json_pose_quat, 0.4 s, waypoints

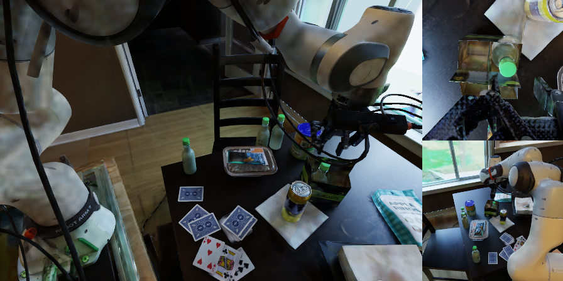R 656 -213 213, 3 -1 -100, -72 69 -3, 45. Camera 161 -405 629, 38 66 -65, 85 -52 -3
{"arm": {"position": [0.656, -0.213, 0.213], "rotation": [0.014, -0.394, 0.919, -0.010], "gripper": 0.045}}

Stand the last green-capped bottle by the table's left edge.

{"arm": {"position": [0.660, -0.220, 0.188], "rotation": [-0.001, -0.405, 0.915, 0.002]}}
